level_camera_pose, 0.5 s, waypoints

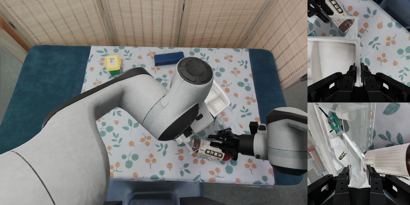R 235 739 153, -75 62 23, 40 71 -58, 30. L 78 615 201, 1 100 2, -83 2 -56, 8. Camera 845, -1 91 40, 100 1 0
R559685288425562523540571442030 L520654300501600502417502444008

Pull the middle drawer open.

R565683277428567520542564435030 L519658299500600499417500444000
